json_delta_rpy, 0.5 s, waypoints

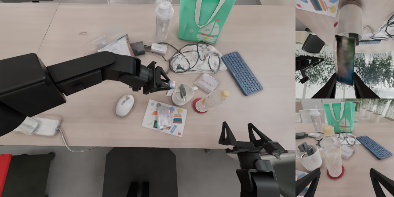R 336 -383 191, 97 -4 -26, -5 -100 0, 88. L 484 -134 213, -4 -83 -56, 100 1 -8, 29. Camera 304 -64 625, 29 1 -96, 1 -100 -1

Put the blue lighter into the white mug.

{"right": {"position": {"x": 0.1, "y": -0.1, "z": 0.0}}, "left": {"position": {"x": 11.2, "y": -47.8, "z": -4.1}, "rotation": {"roll": 0.2, "pitch": -1.3, "yaw": 0.5}, "grip": 0.18}}
